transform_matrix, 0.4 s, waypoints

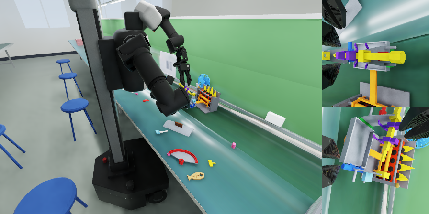R 323 -68 120, 80 25 -54, 36 -93 10, 10. L 402 43 203, 5 -47 -88, 99 13 -1, 29. Camera -78 -940 647, 23 83 -51, 96 -27 0
right matrix: 0.479 0.356 0.802 0.323 0.274 -0.929 0.249 -0.068 0.834 0.101 -0.543 0.120; gripper: 0.010
left matrix: -0.115 0.992 0.053 0.402 0.874 0.126 -0.469 0.043 -0.472 -0.007 -0.881 0.203; gripper: 0.029

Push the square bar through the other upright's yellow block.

right matrix: 0.478 0.356 0.803 0.323 0.274 -0.929 0.248 -0.068 0.834 0.102 -0.542 0.121; gripper: 0.011
left matrix: -0.018 1.000 -0.006 0.392 0.839 0.012 -0.545 0.118 -0.544 -0.015 -0.839 0.235; gripper: 0.028
